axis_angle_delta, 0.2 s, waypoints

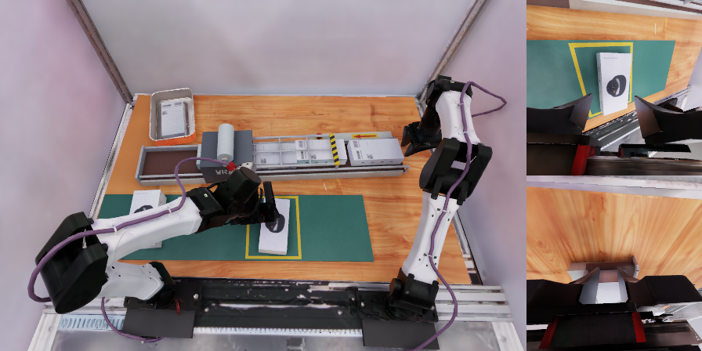R 473 -412 56, 0 -14 -99, -100 -7 1, 36. L 208 48 89, 45 -43 -78, -6 -89 45, 86. Camera -111 20 855, 50 4 -86, 5 -100 -2

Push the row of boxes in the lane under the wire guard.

right position: -0.2 0.0 -0.1; rotation: -0.74 -0.22 -0.63 0.2; gripper: 3.6
